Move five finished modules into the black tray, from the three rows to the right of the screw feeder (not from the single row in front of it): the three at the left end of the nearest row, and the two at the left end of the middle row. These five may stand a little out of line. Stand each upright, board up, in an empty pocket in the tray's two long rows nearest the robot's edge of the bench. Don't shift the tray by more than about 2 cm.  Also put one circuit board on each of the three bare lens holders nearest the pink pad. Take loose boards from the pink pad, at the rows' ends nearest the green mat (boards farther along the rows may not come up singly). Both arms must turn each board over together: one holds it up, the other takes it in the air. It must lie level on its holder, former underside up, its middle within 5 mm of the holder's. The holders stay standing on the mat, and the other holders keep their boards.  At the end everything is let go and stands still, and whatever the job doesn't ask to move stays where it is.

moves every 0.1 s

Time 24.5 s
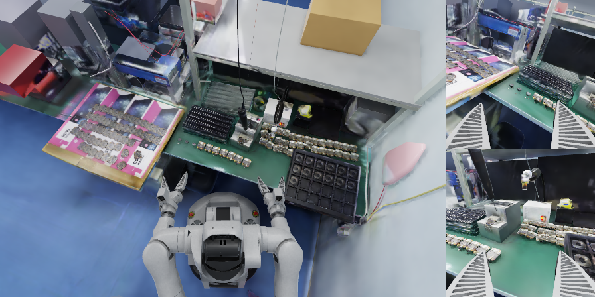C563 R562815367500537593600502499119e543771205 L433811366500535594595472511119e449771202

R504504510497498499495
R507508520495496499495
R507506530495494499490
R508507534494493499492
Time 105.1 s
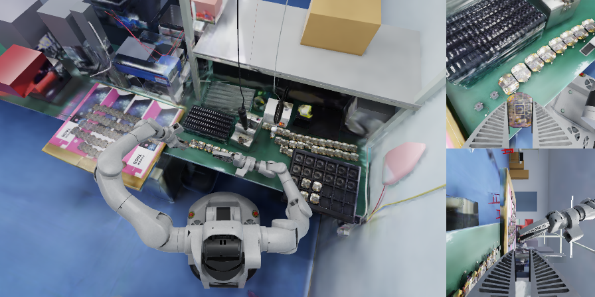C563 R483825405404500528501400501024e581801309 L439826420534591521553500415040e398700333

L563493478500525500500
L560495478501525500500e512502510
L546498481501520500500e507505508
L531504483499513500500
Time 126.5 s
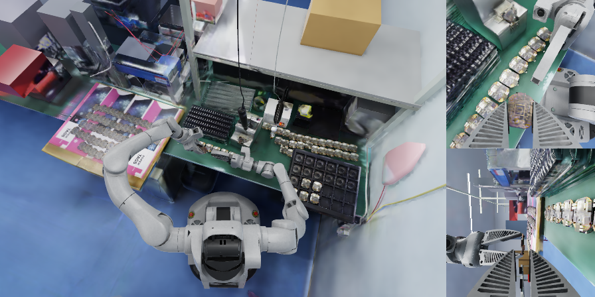C563 R479825407405501530500600499024e576803309 L466824411540591509523500403041e401702336

R468500512
R471500510500499500496
R475500508
R486500505
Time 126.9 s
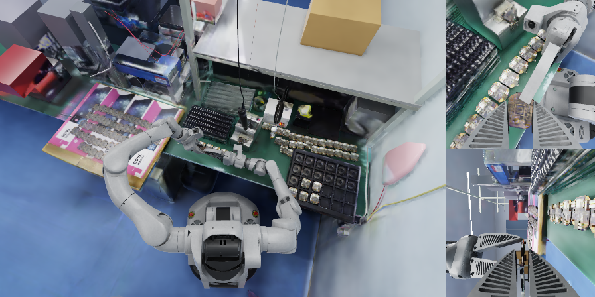C563 R469824411405500530500600499020e569802313 L466824411540591509523500403041e401702336

R495500501
R499502500500500499495
R499502500500500499495
R500501500500500500491
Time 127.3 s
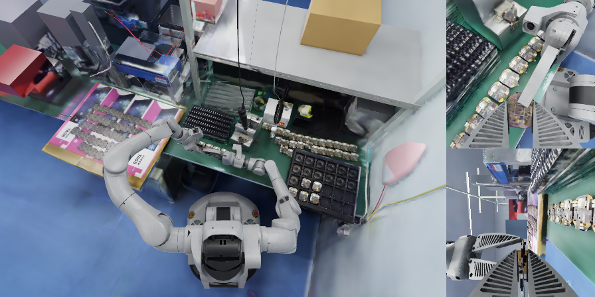C563 R468825411404501530501600499013e569802313 L466824411540591509523500403041e401702336

R500500500500500500493
R500499500500500500495
R499498500500500500495
R500498500500500501495 L499500500500500500524
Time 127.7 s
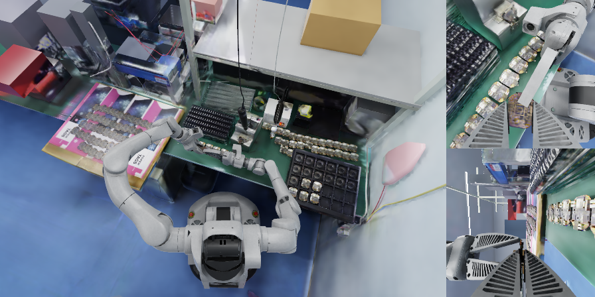C563 R468825411404502530501600499005e569802313 L466824411540591509523500403041e401702336

R500498500500500501495 L500500500500500500524
R500501500500500500495 L500490501501498497518
R500501500500500500505 L500480501502497494505
R500501500510500497500 L500478501503495490507
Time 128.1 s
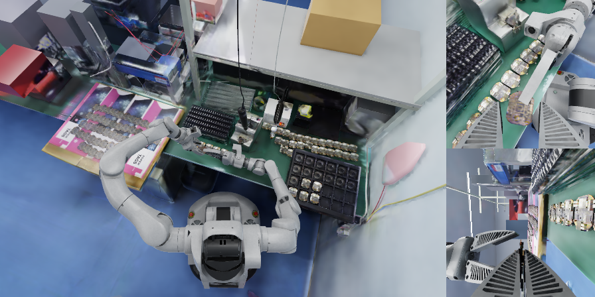C563 R468824411405500530501600502005e569802313 L465820411544589512526500404067e398702333

R500501500519500493500 L502481502504494488506
R500502499533500488500 L501489501502496492500
R501503499544500485500 L502495500500499497500
R502500499549500485500 L503497499
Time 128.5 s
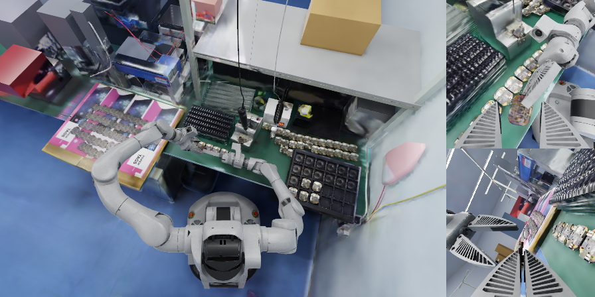C563 R468824412405501530517585551005e573803310 L465817412550585516530500405071e392703329

R502499499551500484500 L503497500
R501500498551500484500e498506487 L503498500
R500499497551500484500e493506490 L503498500
R499500497549500485500 L502498500
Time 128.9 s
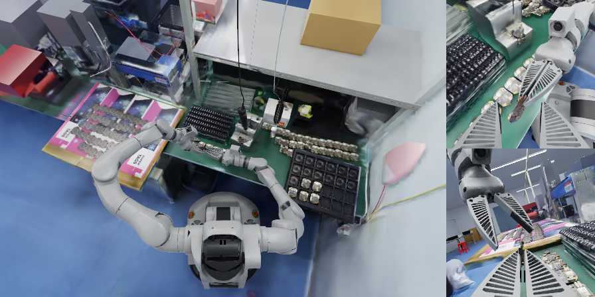C563 R469824412405500531530522593005e573805306 L465816411550585516530500405071e392703329

R498501496549499485500 L502498500
R499501497550499484500 L501499500
R499497500551500484500
R499496499548499485500
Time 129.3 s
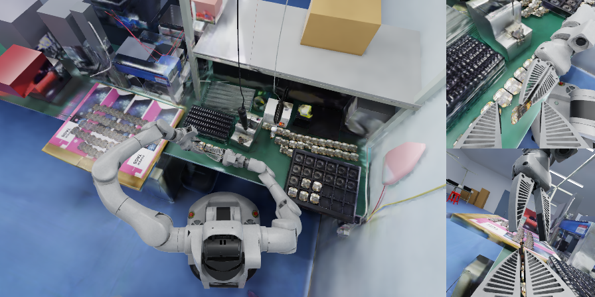C563 R468825411405500531526449582005e570804309 L466816411550585516530500405071e392703329

R498496498544498486500
R499497499538499488500
R500496500535499489500e496494512
R500497499536499489500
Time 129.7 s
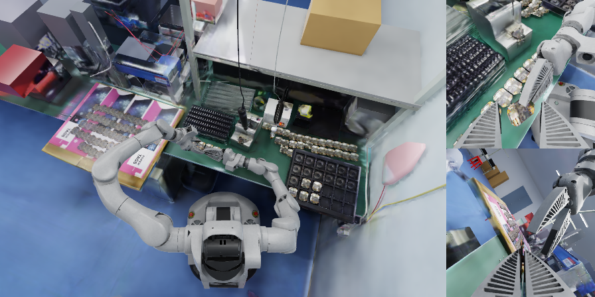C563 R468825410404500530515414548005e568802315 L466816411550585516530500405071e392703329

R499497499538499488500
R499497499534499489500
R502498502529500491500
R502502500515500495500
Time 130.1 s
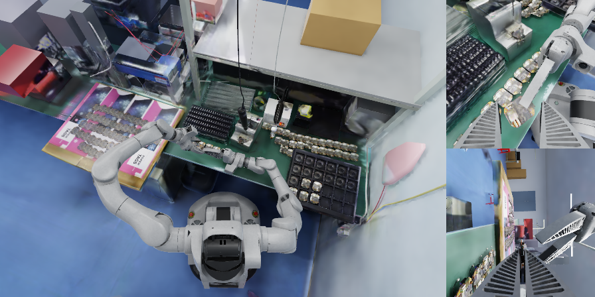C563 R468823410404498529502400502005e571801315 L466816411550585516530500405071e392703329

R501504499504500498500
R500505498
R500505498
R500505498
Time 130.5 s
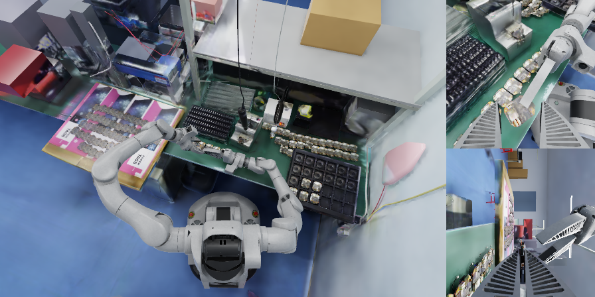C563 R468823410404499529502400500005e571801315 L466816411551585516530500405071e392703329

R500504499
R500503499
hold
hold
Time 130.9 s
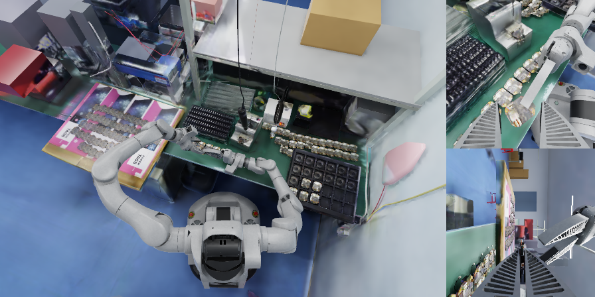C563 R468824410404499528501400500005e571801314 L466816411551585516530500405071e392703329

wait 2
L500509500
L501518501
L500523500
L498522500
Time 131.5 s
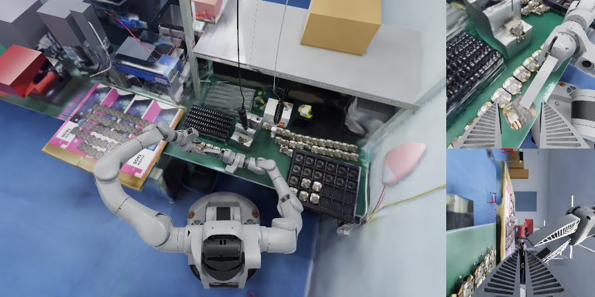C563 R468824410404499528501400500005e571801314 L467821411551584516530500405071e393705330

L497514501
L498507501
L498503502501500501495
L498502502501500501495
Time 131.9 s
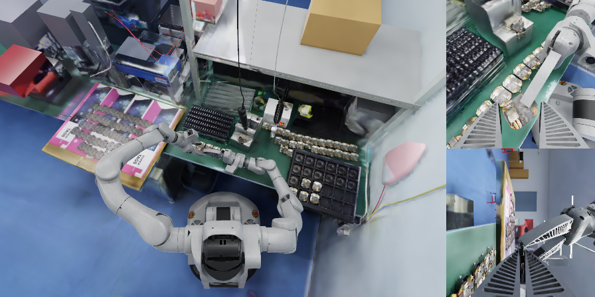C563 R468824410404499528501400500005e571801314 L466824412551585516530500405070e393707331

L498501500500500500490
L498501500500500500490
L498501500500500500490
L499501501500500500490
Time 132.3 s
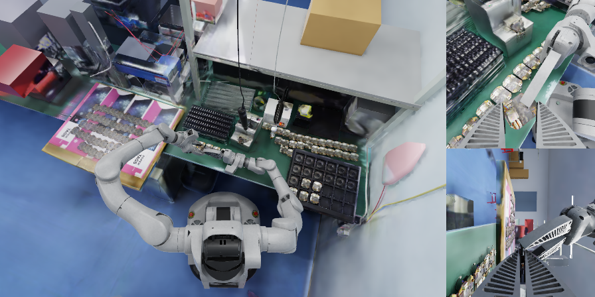C563 R468824410404499528501400500005e571801314 L466824412551584516530500405056e393707331

R500500501500500500520 L499501501500500500490
R500499501500500500520 L499501500500500501490
R508499498500500500513 L500500500500500500495
R516499495 L500500500500500500495
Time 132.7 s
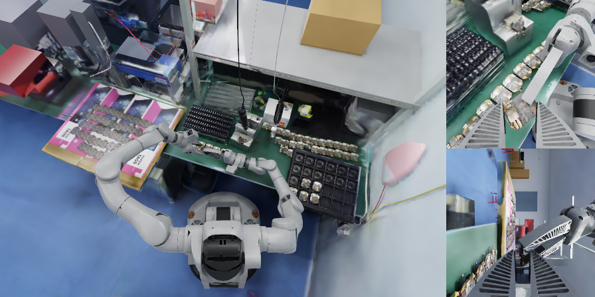C563 R470825409404500528500400500024e573801314 L466824412551585516530500405055e393707331

R527498491 L500500500500500500495
R533497489 L500500500500500500505
R529498491 L498501503499495501500
R523498493 L495502507498490503500
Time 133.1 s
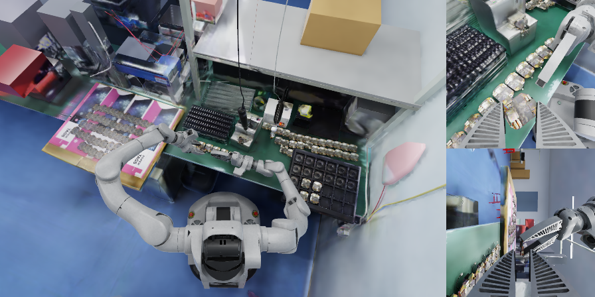C563 R481825406404500528500400500024e579801310 L465825413549585518535500406055e393707332

R513497496 L492503511496482504500
R505496499 L489505515494477505500e507501507
R501496500 L485508515493474507500
R500495500 L482513514491471508500
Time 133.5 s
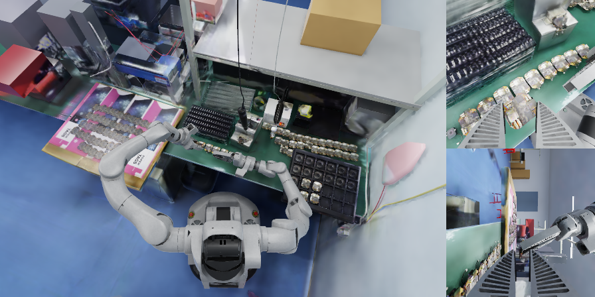C563 R483825405404500528500400500024e581800310 L460826420534590526565497424055e397706335

R500495500 L482512515492470507500
R500496500 L482512516494471507500
L481513514496471506500
L483511514498470505500e509515511
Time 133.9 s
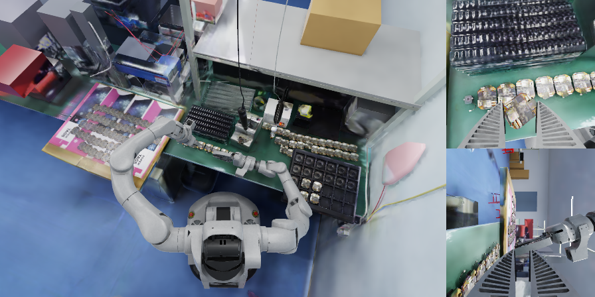C563 R483825405404500528500400500024e581801310 L453830426516594530589499454055e404708340

L482511514500469503500e501518506
L480516510501469502500
L480515509505469501500
L481514507507470501500
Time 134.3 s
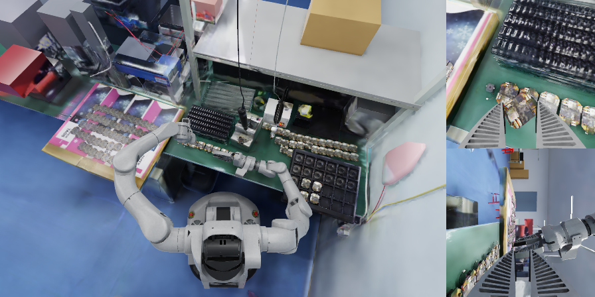C563 R483824405404499529501400500024e581801310 L443834433495592538600504503055e404715342

L481515504507470501500
L481515503508470501500e506511506
L484514502508472500500e516503510
L487510505509475500500
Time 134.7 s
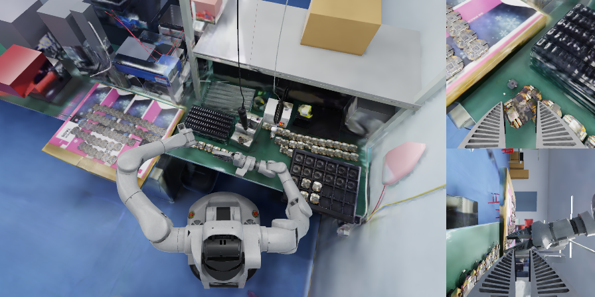C563 R483824405404499529501400500024e581801310 L434840434476587542590503544055e406719345

L492503507507481500500
L496503503504486500500e523495510
L498500503503493500500e515495506
L502496504
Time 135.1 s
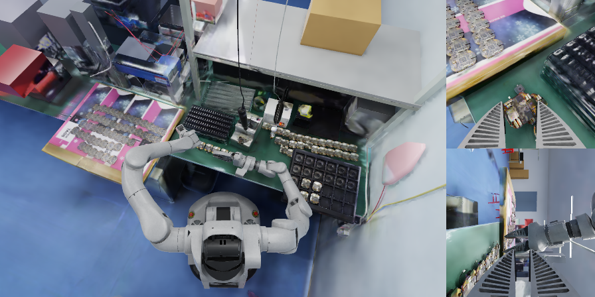C563 R483824405404499529501400500024e581801310 L431842436469585543582501558055e413718348

L502498500
L502500499
hold
hold
hold
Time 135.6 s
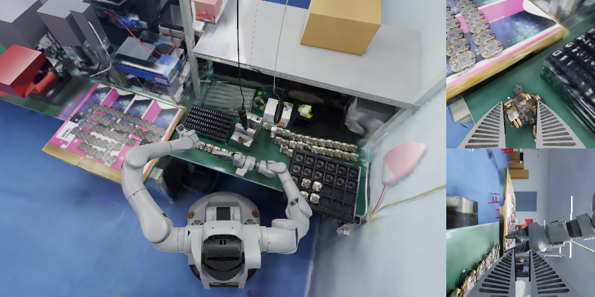C563 R483824405404499529501400500024e581801310 L432841436469585543581500558055e413718348

hold
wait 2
L494503508
L487507517500499500500
L481511520499498501500
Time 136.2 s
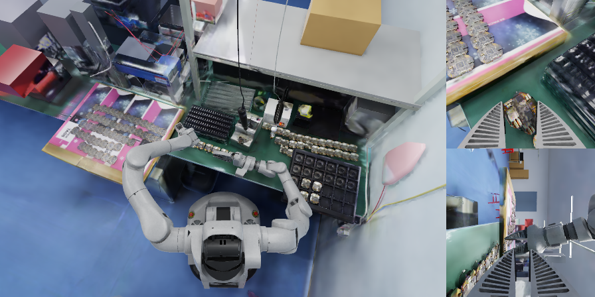C563 R483824405404499529501400500024e581801310 L428843440469585543581500559055e414719349

L481512521e514508506
L488515514499499500500e512509506
L495515507
L500513500
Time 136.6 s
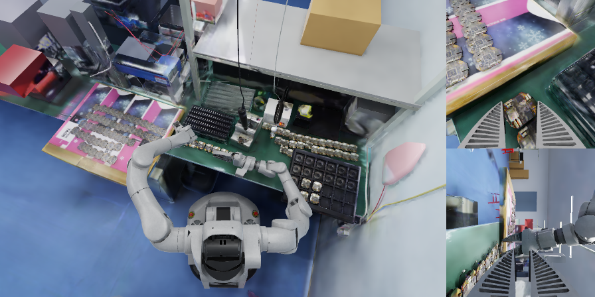C563 R483824405404499529501400500024e581801310 L424848445468585542580500560055e418722351

L500508498
L500504499
hold
hold
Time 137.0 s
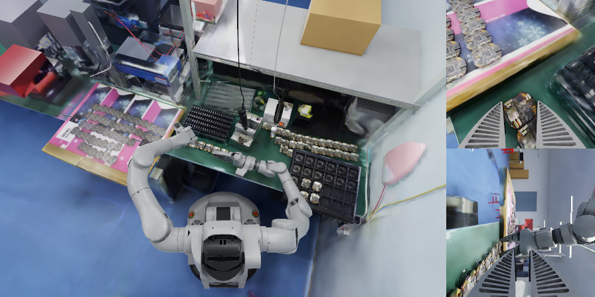C563 R483824405404499529501400500024e581801310 L424849445468585542580501560055e418723351

hold
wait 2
L500500501500500500514
L500499501500500500511
L500500500500500500506
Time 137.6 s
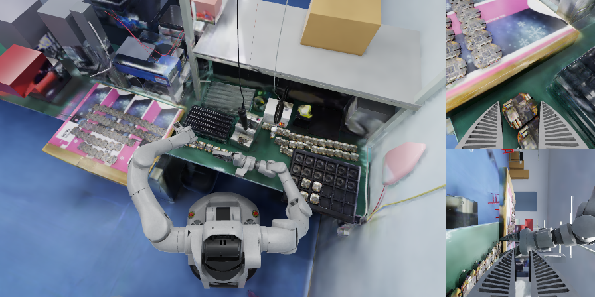C563 R483824405404499529501400500024e581801310 L424849445468585542580501560065e418723351

hold
L501488499
L502477498
L510467487500500500515
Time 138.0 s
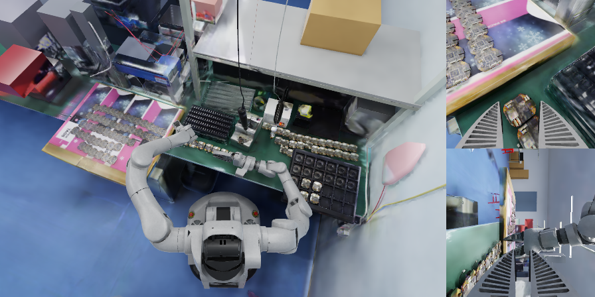C563 R483824405404499529501400500024e581801310 L425844444468585542580501560068e417720350

L518465475500500500515
L517469477501499500517
L513476482501499499510
L506487490500500500505
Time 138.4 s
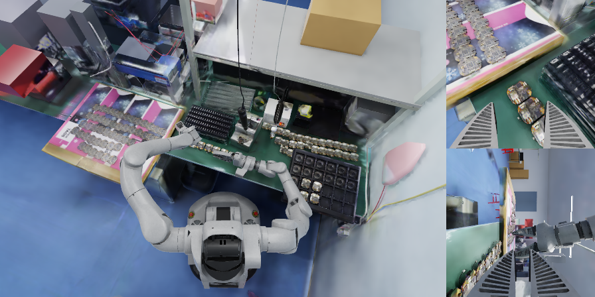C563 R483824405404499529501400500024e581801310 L432834435468585542580501560087e414712347

L501493498
hold
hold
L498501498
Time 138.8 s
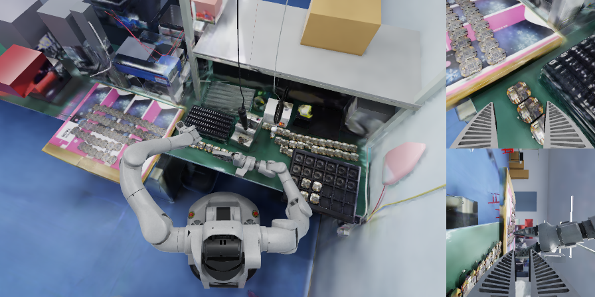C563 R483824405404499529501400500024e581801310 L432833435468585542580501560087e414710347

L499500499
hold
hold
hold
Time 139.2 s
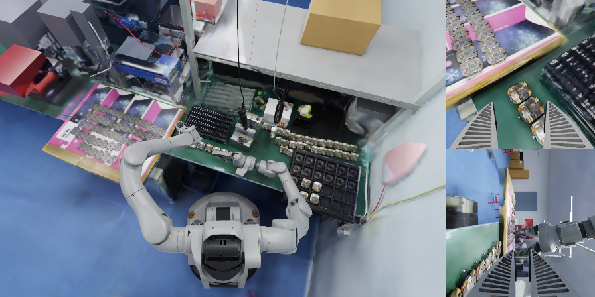C563 R483824405404499529501400500024e581801310 L432833435468585542580501560087e414710347

hold
hold
hold
hold
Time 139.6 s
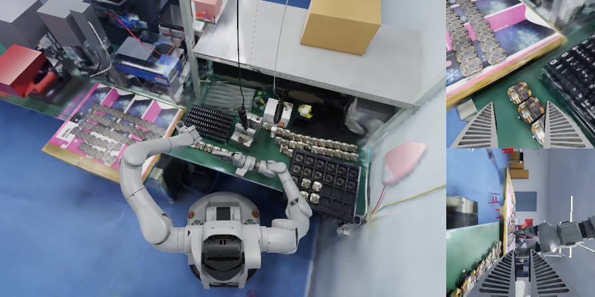C563 R483824405404499529501400500024e581801310 L432833435468585542580501560087e414710347

hold
hold
hold
hold
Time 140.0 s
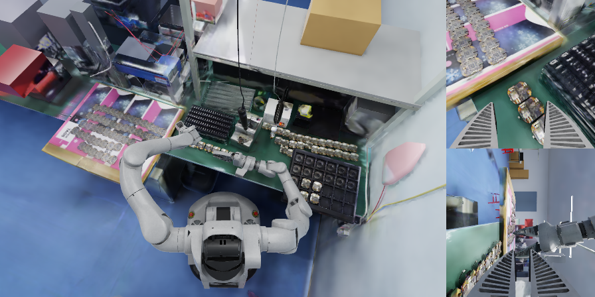C563 R483824405404499529501400500024e581801310 L432833435468585542580501560087e414710347

done
